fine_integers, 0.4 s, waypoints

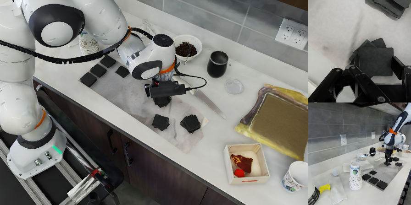R 472 -158 19, 0 0 -100, -81 59 0, 54. Camera -50 -661 1043, 39 41 -82, 72 -69 0
47179,-15804,1906,-14223,27983,-31,5365

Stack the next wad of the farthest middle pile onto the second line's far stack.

46985,-12659,3947,-12035,29031,2,1311
